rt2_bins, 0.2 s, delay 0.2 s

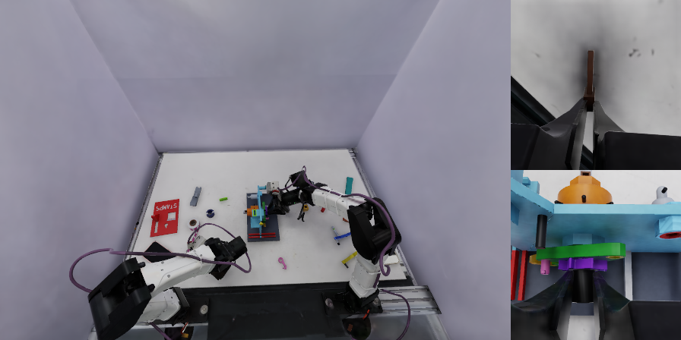R 343 -34 86, -3 87 -49, 100 1 -5, 20. L 125 170 28, 19 26 -95, 80 -60 0, 9. Camera -55 41 878, 62 -2 -79, -4 -100 0

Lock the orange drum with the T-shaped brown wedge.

0 128 128 128 128 128 128 236 124 129 148 129 139 128 255
